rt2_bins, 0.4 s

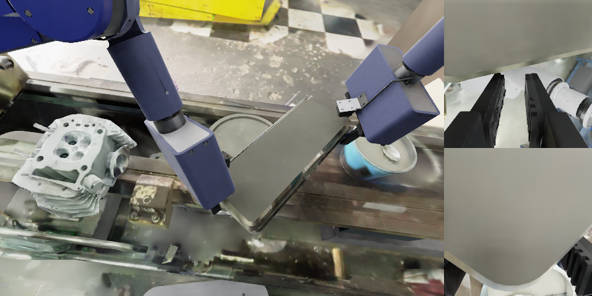R 566 -315 139, 1 9 -100, 99 -11 0, 47. L 425 -23 150, -45 -32 -83, -72 -41 55, 13. Base. Head -6 60. Camera 330 -9 491, 50 -10 -86, -9 -99 7

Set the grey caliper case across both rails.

0 99 122 145 126 128 89 117 146 139 144 126 128 90 215 128 128 128 128 128
